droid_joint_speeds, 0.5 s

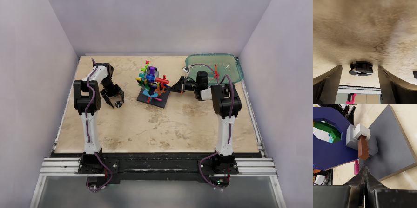R joints 8 129 68 44 -65 39, 439 -73 71, 26 96 -13, 52 -25 -82, 0. L joints -2 135 106 -73 8 -35, 370 249 13, -22 -14 -97, 56 -83 -1, 63. Camera -155 12 954, 48 0 -87, 0 -100 0

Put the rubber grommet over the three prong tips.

[0.00, 0.00, 0.00, 0.00, 0.00, 0.00, 1.00, 0.00, 0.00, 0.00, 0.00, 0.00, 0.00, 0.73]
